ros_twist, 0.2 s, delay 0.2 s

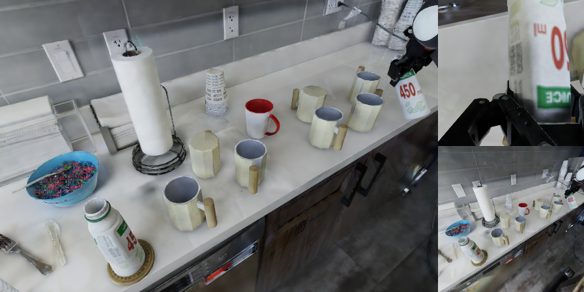R 516 -338 154, 20 -27 -94, 23 95 -22, 55. Camera 187 505 521, 67 -36 -65, -51 -86 -5

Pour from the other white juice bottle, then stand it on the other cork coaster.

twist: {linear: {x: 0.073, y: -0.095, z: -0.047}, angular: {x: -0.19, y: 0.20, z: -0.03}}
gripper: {position: 0.015}
